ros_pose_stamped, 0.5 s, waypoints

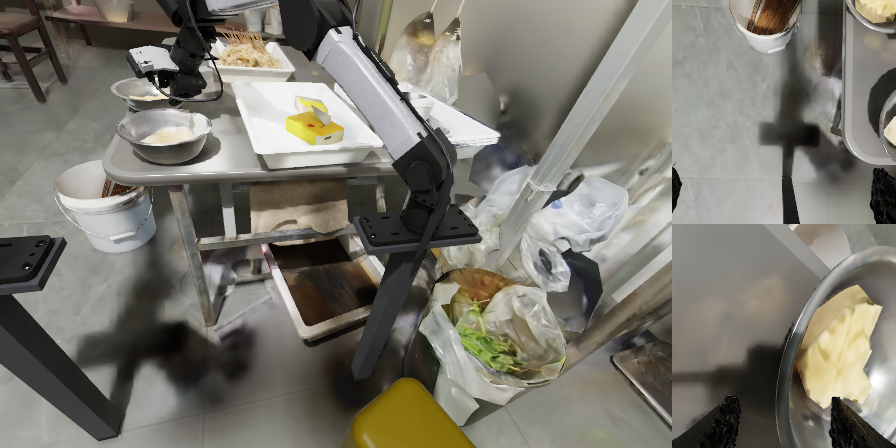R 469 119 62, 33 49 -81, 71 44 55, 47. L 271 358 312, 45 0 -90, 2 -100 1, 94. Camera -334 -31 342, 71 -28 -64, -26 -96 13
right_pose: {position: {x: 0.4695, y: 0.1191, z: 0.0623}, orientation: {x: 0.432, y: 0.847, z: 0.307, w: 0.035}}
right_gripper: {position: 0.0472}
left_pose: {position: {x: 0.2714, y: 0.3582, z: 0.3122}, orientation: {x: 0.973, y: 0.013, z: 0.229, w: 0.002}}
left_gripper: {position: 0.0939}

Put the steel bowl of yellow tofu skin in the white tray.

right_pose: {position: {x: 0.4794, y: 0.1268, z: 0.0426}, orientation: {x: 0.429, y: 0.843, z: 0.321, w: 0.041}}
right_gripper: {position: 0.0473}
left_pose: {position: {x: 0.2712, y: 0.3581, z: 0.3122}, orientation: {x: 0.973, y: 0.013, z: 0.229, w: 0.002}}
left_gripper: {position: 0.0940}
